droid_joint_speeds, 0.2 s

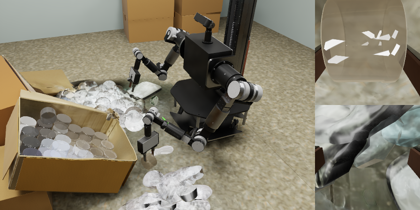R joints 112 -71 -81 -116 21 123 1, 392 -476 199, 28 0 -96, -2 -100 0, 74. L joints -111 -99 129 -91 -6 114 23, 486 245 110, 0 3 -100, -91 -41 -1, 61. Camera 881 1466 1391, -29 -77 -56, -94 35 0

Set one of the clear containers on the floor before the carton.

[0.00, 0.00, 0.00, 0.00, 0.00, 0.00, 0.00, 0.00, 0.00, 0.26, 0.05, -0.14, -0.28, -0.11, -0.89, 0.33]
